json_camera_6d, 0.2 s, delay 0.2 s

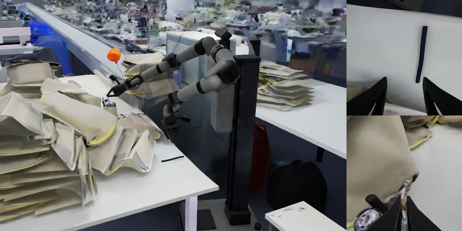R -436 -136 2323, -87 42 24, 14 -26 96, 7. L -12 118 1744, 4 91 41, 49 34 -80, 44. Camera 812, 0 -94 -34
{"right": {"position": [-0.436, -0.136, 2.323], "rotation": [-0.467, -0.869, -0.164, 0.142, -0.256, 0.956], "gripper": 0.007}, "left": {"position": [-0.012, 0.118, 1.744], "rotation": [0.870, -0.233, 0.435, 0.492, 0.343, -0.800], "gripper": 0.044}}

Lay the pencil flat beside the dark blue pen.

{"right": {"position": [-0.440, -0.162, 2.316], "rotation": [-0.462, -0.871, -0.166, 0.144, -0.258, 0.955], "gripper": 0.000}, "left": {"position": [-0.021, 0.112, 1.750], "rotation": [0.848, -0.290, 0.445, 0.528, 0.371, -0.764], "gripper": 0.044}}
